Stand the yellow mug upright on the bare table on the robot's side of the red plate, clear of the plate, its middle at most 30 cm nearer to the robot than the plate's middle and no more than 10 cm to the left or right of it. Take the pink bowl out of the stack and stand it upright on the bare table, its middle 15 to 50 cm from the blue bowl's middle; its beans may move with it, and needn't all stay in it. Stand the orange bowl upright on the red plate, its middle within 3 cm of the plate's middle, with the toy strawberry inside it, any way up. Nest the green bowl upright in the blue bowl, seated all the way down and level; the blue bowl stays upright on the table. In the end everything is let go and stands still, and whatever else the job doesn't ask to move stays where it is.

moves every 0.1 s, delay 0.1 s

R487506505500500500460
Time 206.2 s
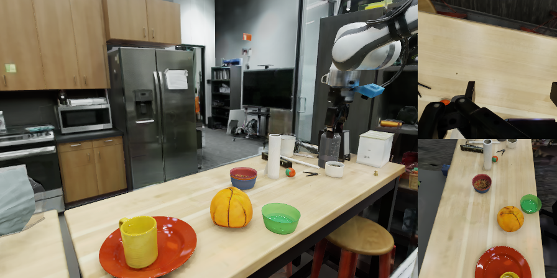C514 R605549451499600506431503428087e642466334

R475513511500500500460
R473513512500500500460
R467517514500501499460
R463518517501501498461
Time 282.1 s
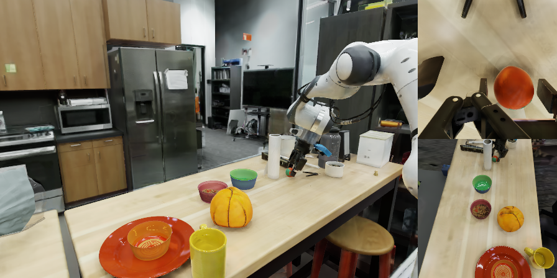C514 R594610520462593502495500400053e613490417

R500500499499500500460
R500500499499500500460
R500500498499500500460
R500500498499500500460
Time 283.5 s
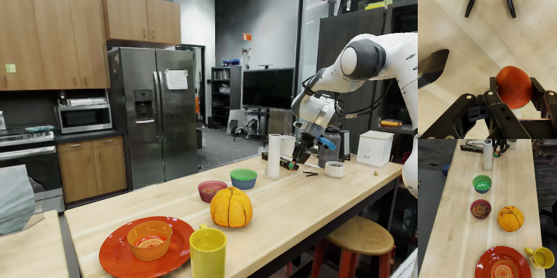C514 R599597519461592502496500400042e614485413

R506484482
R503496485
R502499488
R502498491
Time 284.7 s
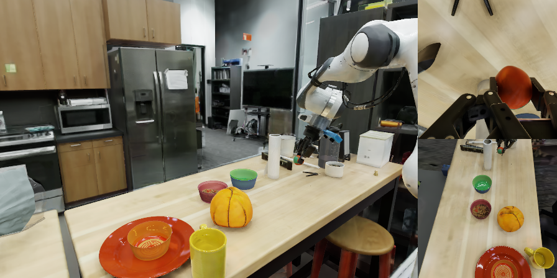C514 R600593514462593501495499400042e616479407

R500502502
R500501502
R500501502
R500501502
R500501502
R491499490
R482496479
R479494473500500499490
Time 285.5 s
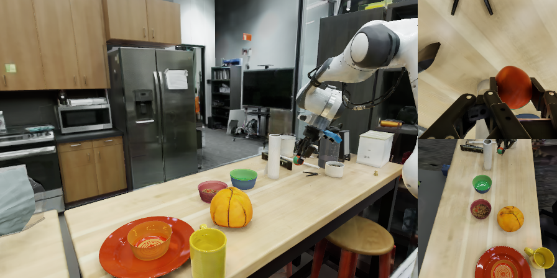C514 R598594513462593501495499400042e615478406

R474490465
R473486460501501499490
R473484455
R482487464
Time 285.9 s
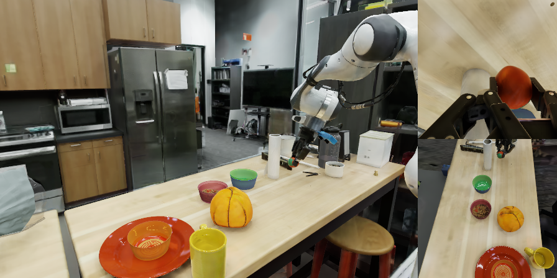C514 R589592505464593502495500400042e614475400

R482487463500500498490
R481487462
R476487459500501497490
R481489467
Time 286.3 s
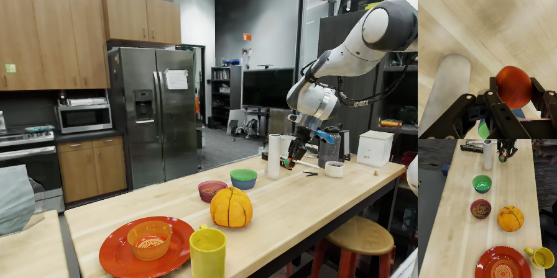C514 R583590496466594501495499400042e613470393

R480488466
R479488465500500498490
R476487461500500497490
R482489469
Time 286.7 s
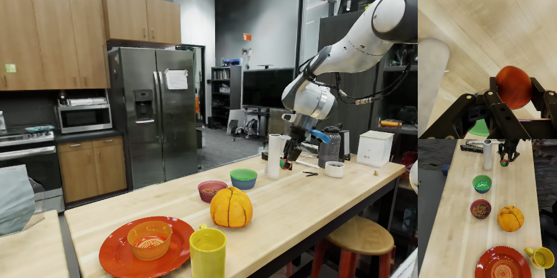C514 R575588487468595501495499400042e613467386

R480488468
R480488467501501498490
R476488463500501497490
R482489470
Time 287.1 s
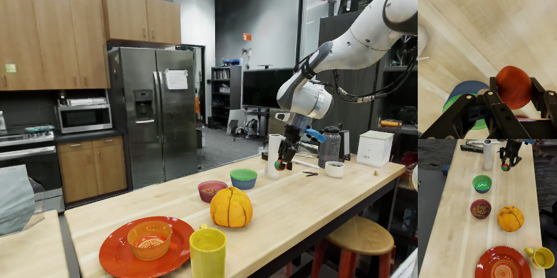C514 R567586479471596501495499400042e614465380

R480488470
R480488469501501498490
R476488466501501497490
R482490472
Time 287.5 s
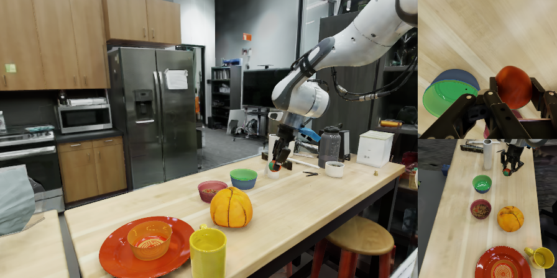C514 R559584471473596501495499400042e614463374

R480489471
R479489470500501498490
R475489467500501497490
R481490474
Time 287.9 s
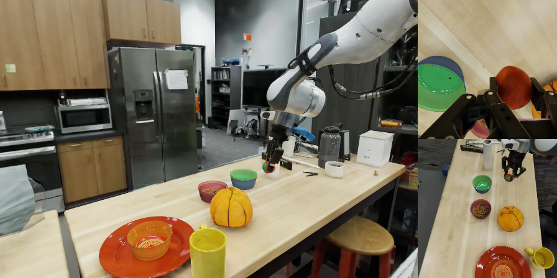C514 R551582463476597501495499400042e615462370

R480490473
R479490473500501498490
R475489470500501497490
R481491476
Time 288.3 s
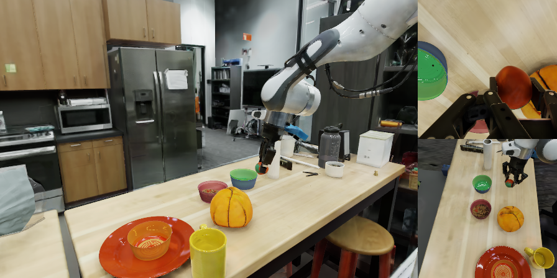C514 R543580455478598501495500400042e614462367

R479491474500500497490
R478492473
R474492469500501497490
R481493476
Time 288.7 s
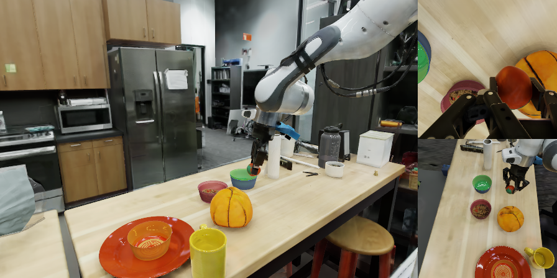C514 R534578447480598501495500400042e614461365

R480494475499501497490
R478495475499501497490
R472495472499501496490
R478495479499500497490
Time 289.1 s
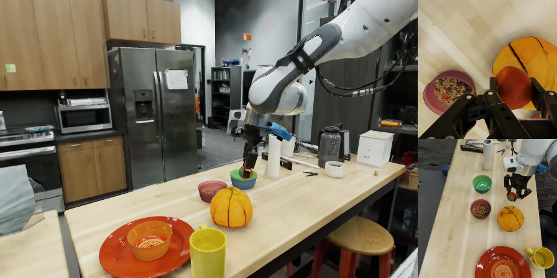C514 R526578439483598502495501400042e613461363

R475496480499500497490
R473497480498500496490
R468498477498501496490
R474499482498501496490
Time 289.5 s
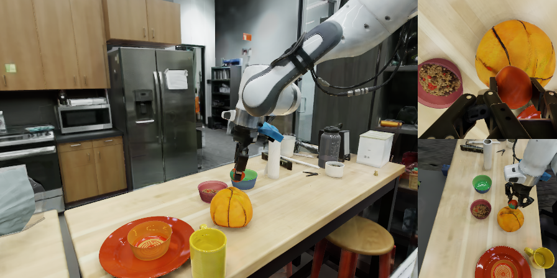C514 R518576432485599503495502400041e611462363

R472501482497500496490
R470501481497500495490
R465501479497500495490
R472501484497501496490
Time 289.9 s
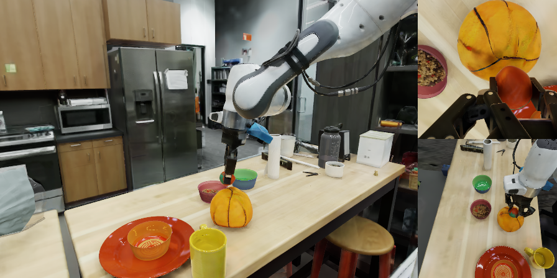C514 R509576425487599502495502400042e608462364

R471501483498501496490
R469501483498501495490
R464501479498501494490
R471501484497500495490
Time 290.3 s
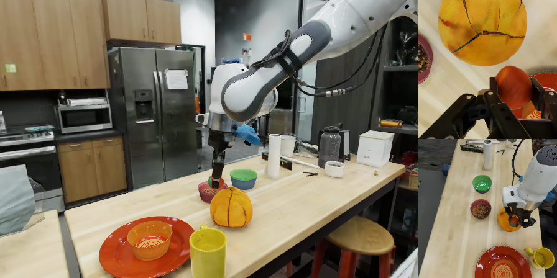C514 R500576419490599503495502400041e604463366

R469504485497500495490
R468506485498501495490
R463508482498501495490
R471507486498501495490
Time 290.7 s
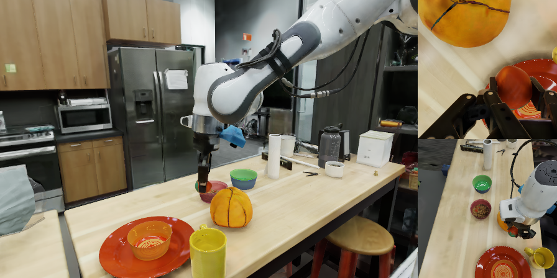C514 R491577413492600502495502400041e598466369

R470509485497500495490
R468511486498501495490
R463513483498501495490
R471511488498501495490
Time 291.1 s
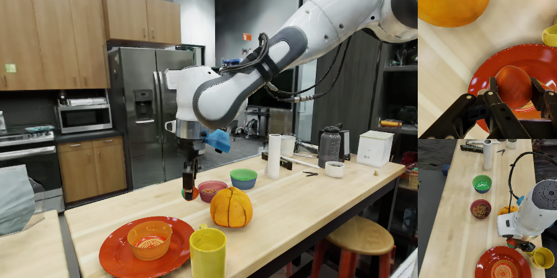C514 R480580406495600502495501400041e590469373

R469513487498501495490
R467514487498501495490
R462515484498501495490
R470513489498500496490
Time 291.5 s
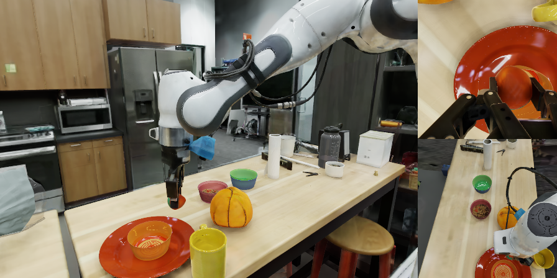C514 R472583401496600501495501400041e584473375

R470516489499500496490
R469520489499501496490
R470520490499501496490
R473527491499501496490
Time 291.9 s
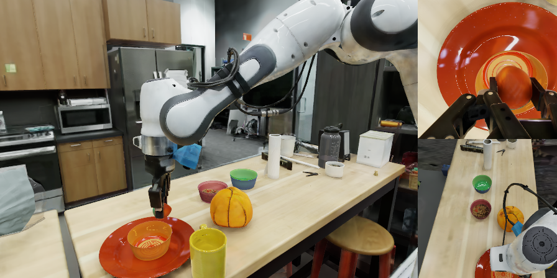C514 R463587396497600501495500400041e576479377

R478533495499501497490
R486528500499501497490
R491528504
R494525507
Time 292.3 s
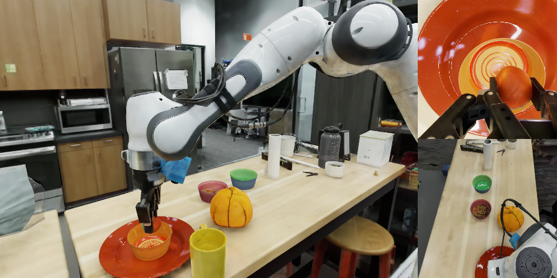C514 R459596393499600499495499400041e570484379

R496524507
R497522506
R497519506
R498516505
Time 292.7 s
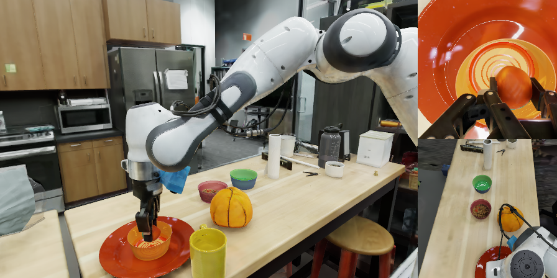C514 R458602393499600499495499400041e567487380

R498514505
R498513506
R498513506
R499513506
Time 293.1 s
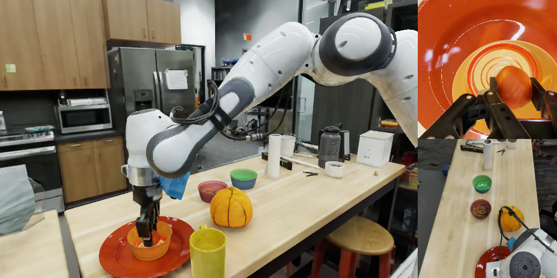C514 R458605393499600499495499400041e566488380

R499510506
R499508505
R499505505
R499504505
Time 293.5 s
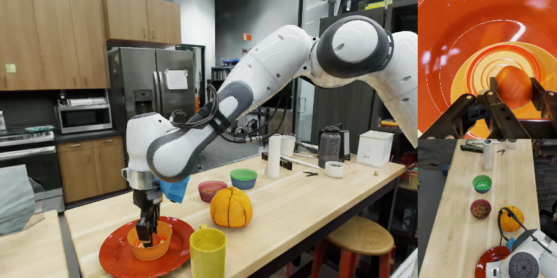C514 R458607393499600499495499400041e566489381

R499504506
R499504506
R499503505
R499502503
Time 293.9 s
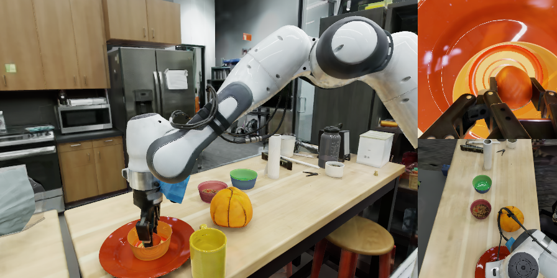C514 R458607394499600499495499400041e565489380

hold
hold
hold
R502500500
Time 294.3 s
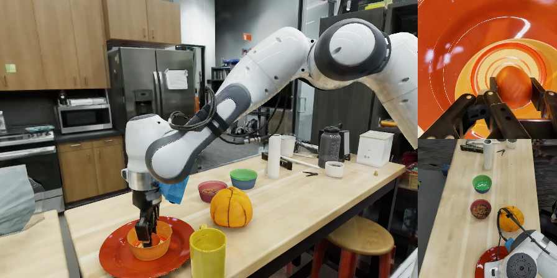C514 R457608395499600500494500400041e565490380

R502500500
hold
R502500500500500499514
R501500500500500500511
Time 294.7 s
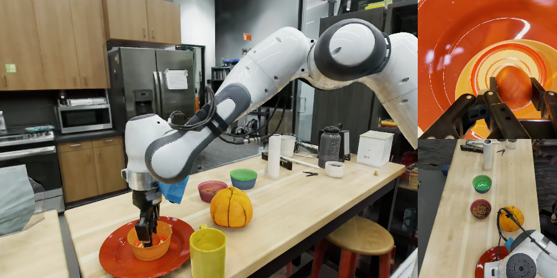C514 R458608395500600500494500400041e565490380

R501500500500500500511
R500500500500500500505
R500492500
R500484500
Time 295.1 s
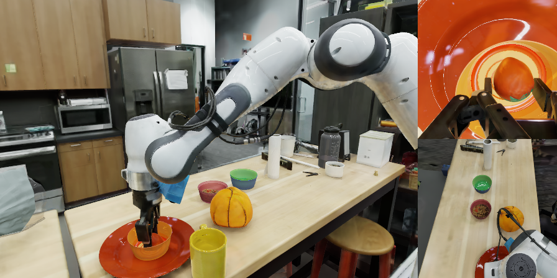C514 R458608395500600500494500400053e565490380

R500471500
R501460499
R503446497
R504437495
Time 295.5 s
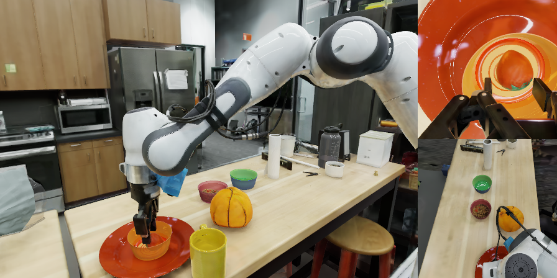C514 R457600396501600501494501400053e566488379

R505434494499500500535
R506434494498499501535
R506454494498499501532
R506473494497499501523
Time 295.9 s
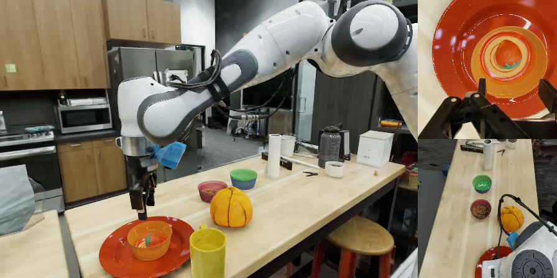C514 R457581396500600503493503400074e570483377

R506490494497498500513
R505498494497498500500
R504499494497498500500
R503499494497498500500
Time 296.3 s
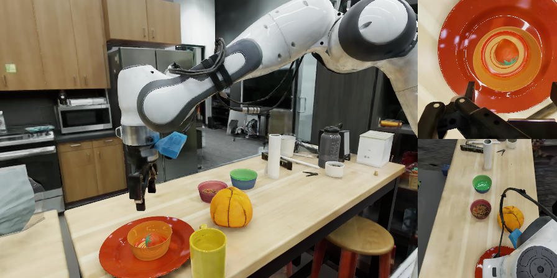C514 R457579396500600503493503400087e572481376

R503499495497498500500
R503499497498498500500
R503499499
R503499500
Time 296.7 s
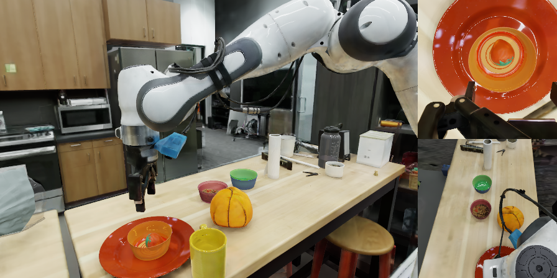C514 R457579394500600500494500400087e572481376

R503499501
R502498501
R502498500
hold
